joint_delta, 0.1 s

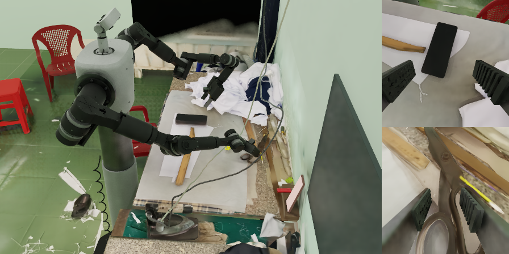R joints -35 105 39 -24 52 36 -27, 692 100 17, 44 51 -74, 77 -64 1, 39. L joints -127 -62 131 -93 -76 122 114, 418 405 130, -54 -14 -83, -25 97 0, 80. Camera 541 -1560 1297, -9 82 -56, 99 10 0

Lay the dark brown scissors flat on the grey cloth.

R499502504507501496493501
